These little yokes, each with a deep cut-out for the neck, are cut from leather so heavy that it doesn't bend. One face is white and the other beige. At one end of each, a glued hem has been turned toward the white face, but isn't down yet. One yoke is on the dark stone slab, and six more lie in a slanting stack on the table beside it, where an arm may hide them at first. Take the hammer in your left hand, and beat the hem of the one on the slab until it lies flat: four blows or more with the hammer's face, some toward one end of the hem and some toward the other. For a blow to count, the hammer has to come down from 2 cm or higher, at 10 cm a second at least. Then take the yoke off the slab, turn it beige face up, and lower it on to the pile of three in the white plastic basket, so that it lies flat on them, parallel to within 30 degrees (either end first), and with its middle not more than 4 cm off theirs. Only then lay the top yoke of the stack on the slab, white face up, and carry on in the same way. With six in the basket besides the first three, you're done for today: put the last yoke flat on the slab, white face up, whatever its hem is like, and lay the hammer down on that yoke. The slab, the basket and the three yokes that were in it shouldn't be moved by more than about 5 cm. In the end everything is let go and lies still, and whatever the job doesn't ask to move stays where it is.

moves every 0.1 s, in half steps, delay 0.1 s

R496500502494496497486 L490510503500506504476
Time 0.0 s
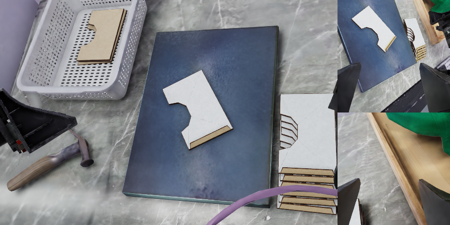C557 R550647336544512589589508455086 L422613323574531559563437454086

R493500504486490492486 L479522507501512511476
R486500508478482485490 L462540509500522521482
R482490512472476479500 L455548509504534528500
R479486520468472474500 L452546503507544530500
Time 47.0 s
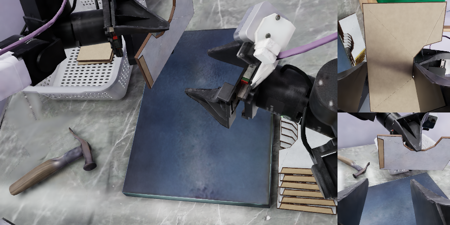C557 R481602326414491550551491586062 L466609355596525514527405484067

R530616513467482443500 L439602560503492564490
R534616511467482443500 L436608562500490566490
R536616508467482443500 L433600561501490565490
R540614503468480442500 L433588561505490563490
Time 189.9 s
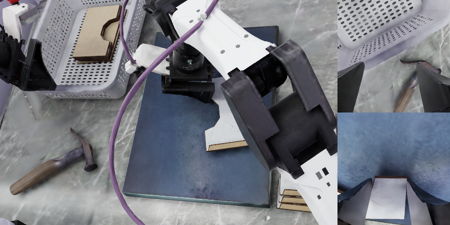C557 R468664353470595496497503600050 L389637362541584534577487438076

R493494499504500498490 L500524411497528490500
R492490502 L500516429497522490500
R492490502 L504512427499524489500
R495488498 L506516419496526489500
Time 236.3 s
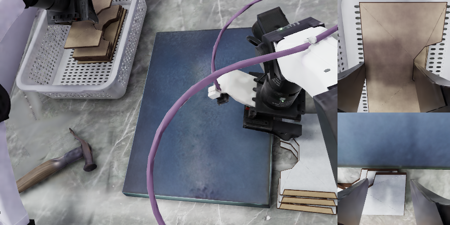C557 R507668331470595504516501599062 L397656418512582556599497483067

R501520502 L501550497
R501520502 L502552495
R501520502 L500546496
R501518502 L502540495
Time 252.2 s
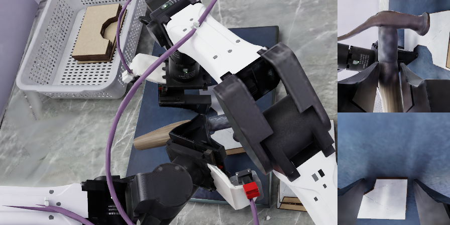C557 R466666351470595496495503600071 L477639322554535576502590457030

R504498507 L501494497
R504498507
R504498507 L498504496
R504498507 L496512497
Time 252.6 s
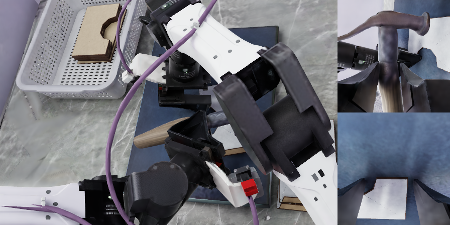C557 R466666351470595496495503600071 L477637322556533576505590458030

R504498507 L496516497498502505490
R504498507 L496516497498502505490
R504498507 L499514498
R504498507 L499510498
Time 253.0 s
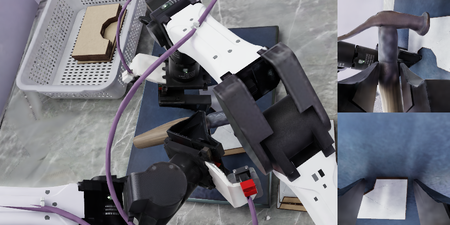C557 R466666351470595496495503600071 L477637322556533576505590457030

R504498507 L499508498
R504498507 L499508498
R504498507 L500508500
R504498507 L500506500
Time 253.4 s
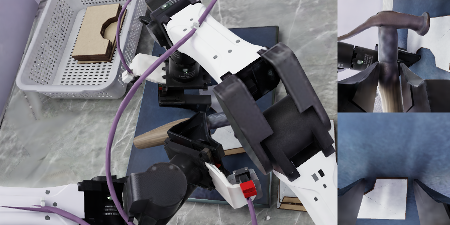C557 R466666351470595496495503600071 L477638322556534576504590457030

R504498507 L500506500
R504498507 L498504496509500509490
R504498507 L499504494521502514490
R504498507 L497502490530502518490
R504498507 L498500492536500517490
R504498507 L497516499528496510490
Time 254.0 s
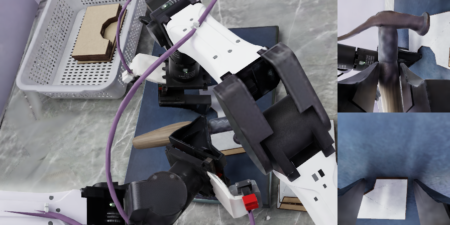C557 R466666351470595496495503600071 L477639319557531576494594466030

R504498507 L498528505520494503490
R504498507 L496552509512492498490
R504498507 L498568508507494496490
R504498507 L497580506505494493490
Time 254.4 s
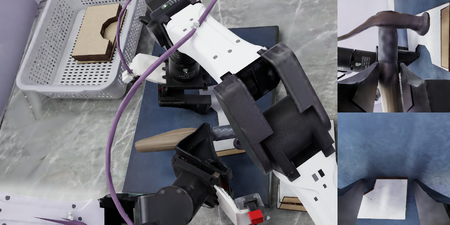C557 R466666351470595496495503600071 L477648319555529578489596472030

R504498507 L498558505504494491490
R504498507 L500484504502496492490
R504498507 L496422502
R504498507 L496404502
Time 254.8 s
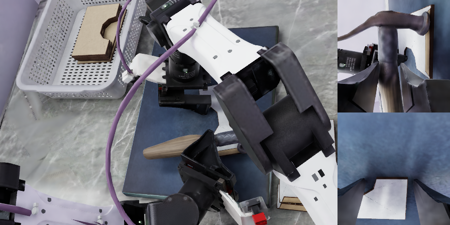C557 R466666351470595496495503600071 L477652320554526580492596474030

R504498507 L499394503
R504498507 L506448503
R504498507 L505512504
R504498507 L502566504499498507490
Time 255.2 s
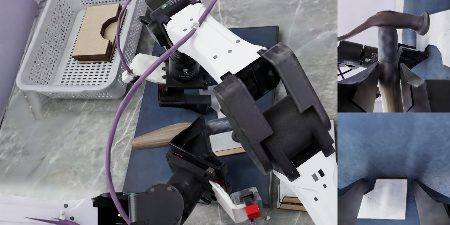C557 R466666351470595496495503600071 L477639320556523580497597474030

R504498507 L500592504499498507490
R504498507 L499604503
R504498507 L499572503
R504498507 L505482504501498490490
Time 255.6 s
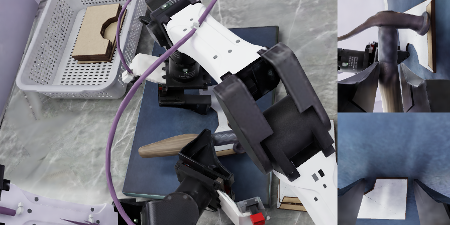C557 R466666351470595496495503600071 L476653320553526581493596474030

R504498507 L503422501
R504498507 L501404502
R504498507 L502394504
R504498507 L507446505
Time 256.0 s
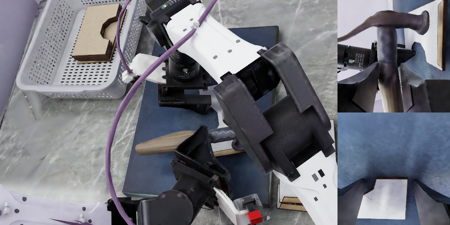C557 R466666351470595496495503600071 L476642320555524580495596474030

R504498507 L506510506
R504498507 L501564506499500507490
R504498507 L501592506499500507490
R504498507 L498604505
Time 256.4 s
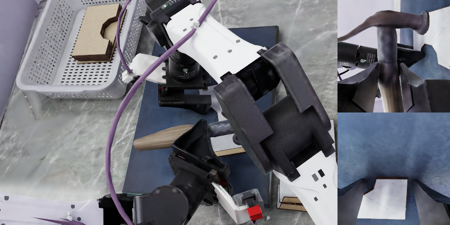C557 R466666351470595496495503600071 L476646320554526580493596474030

R504498507 L500574504
R504498507 L506482506501498490490
R504498507 L502422504
R504498507 L469404501
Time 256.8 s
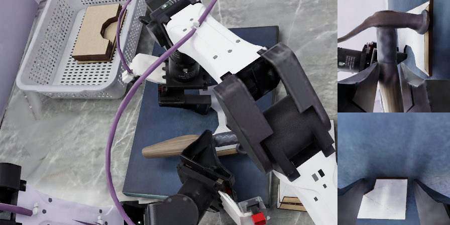C557 R466666351470595496495503600071 L476652320554526580492596474030

R504498507 L441392500
R504498507 L425444500
R504498507 L411516500498498505490
R504498507 L428560501499500514490
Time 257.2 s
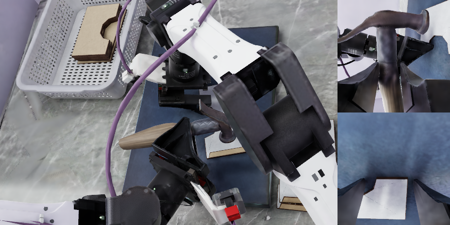C557 R466666351470595496495503600071 L467637319556521580499597475030

R504498507 L455580502498500513490
R504498507 L487568505
R504498507 L506572506500498488490
R504498507 L507560508501498490490
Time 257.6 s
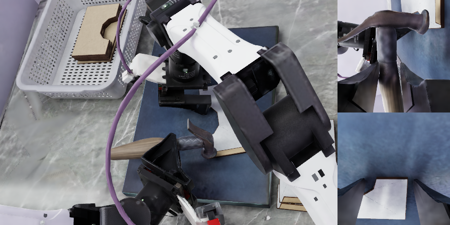C557 R466666351470595496495503600071 L461652318554528579489596474030

R504498507 L504482507500498488490
R504498507 L500420504
R504498507 L497402504
R504498507 L500400504
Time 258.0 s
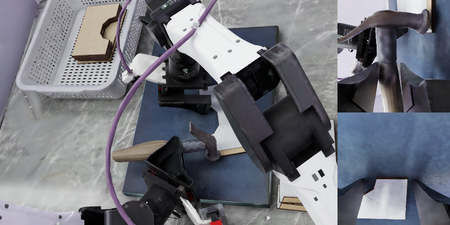C557 R466666351470595496495503600071 L461645318556524579495597475030

R504498507 L505466504
R504498507 L500534504498498513490
R504498507 L497582504498498513490
R504498507 L496600505499496510490
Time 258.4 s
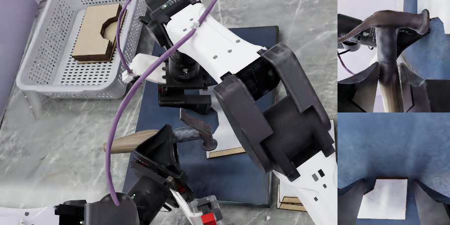C557 R466666351470595496495503600071 L462642318556524579494597475030

R504498507 L496600505
R504498507 L501562506500496491490
R504498507 L506474506500498484490
R504498507 L499420503
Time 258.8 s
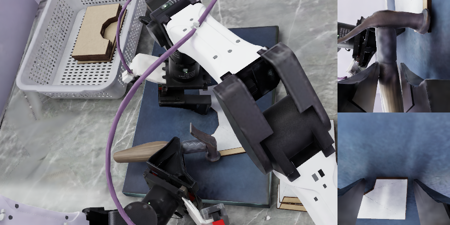C557 R466666351470595496495503600071 L461653319554525580493597475030

R504498507 L496404502
R504498507 L499400503
R504498507 L505466504
R504498507 L502534504498498513490
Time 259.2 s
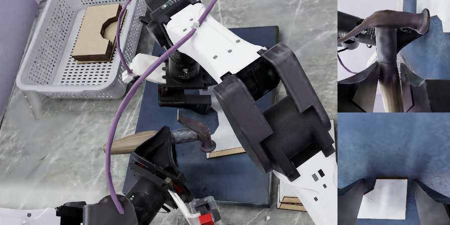C557 R466666351470595496495503600071 L461637318557520580500597475030

R504498507 L499582503496498514490
R504498507 L499600503499498510490
R504498507 L497600504
R504498507 L502564504500498491490
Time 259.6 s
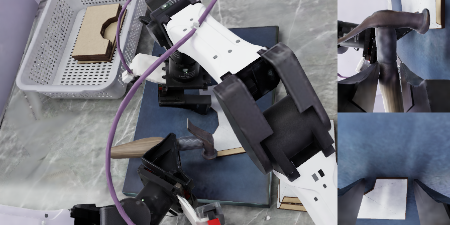C557 R466666351470595496495503600071 L460653318553528580488596474030

R504498507 L506474503500498484490
R504498507 L501420502
R504498507 L528416505493502499490
R504498507 L554428512487500498490
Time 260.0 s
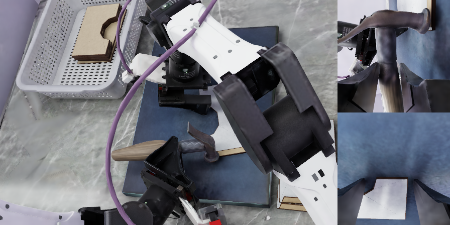C557 R466666351470595496495503600071 L460645318555524580495597475030

R504498507 L574468514485500501490
R504498507 L549510510485500510490
R504498507 L532526512485498515490
R504498507 L526520515488496511490
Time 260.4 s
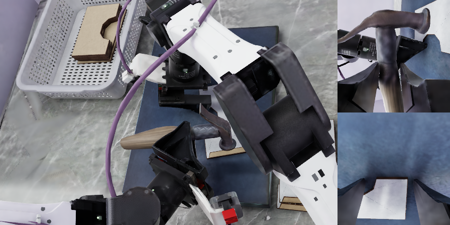C557 R466666351470595496495503600071 L470640318557527578495595470030

R504498507 L536504517489496504490
R504498507 L536496517490496499490
R504498507 L530496513490496499490
R504498507 L526500513490496499490
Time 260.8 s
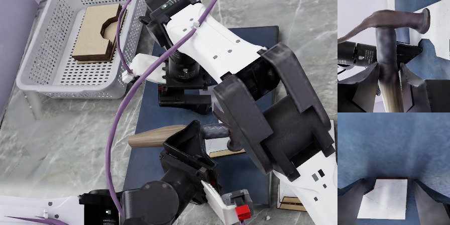C557 R466666351470595496495503600071 L475640319557531576493594467030

R504498507 L524500514493496499490
R504498507 L524498514492496498490
R504498507 L523498517492496498490
R504498507 L519496515494494497490
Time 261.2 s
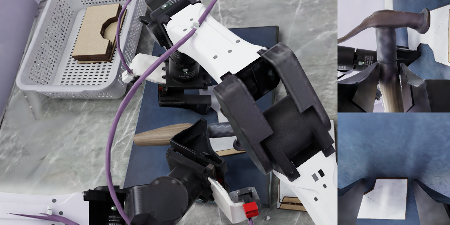C557 R466666351470595496495503600071 L477640319557534575492593464030

R504498507 L515496515496494497490
R504498507 L509498513496494497490
R504498507 L507498512496494497490
R504498507 L507496512498494496490
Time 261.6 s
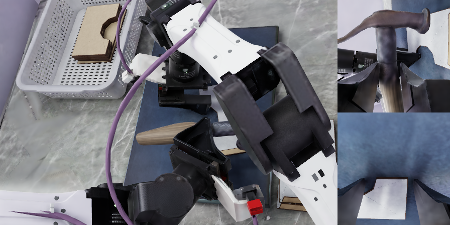C557 R466666351470595496495503600071 L478640320556535575491593463030

R504498507 L508494511498496496490
R504498507 L507494512498496496490
R504498507 L503496510
R504498507 L500500504
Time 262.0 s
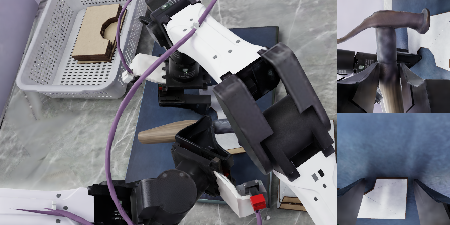C557 R466666351470595496495503600071 L479639321555534576494593463030

R504498507
R504498507
R504498507
R504498507
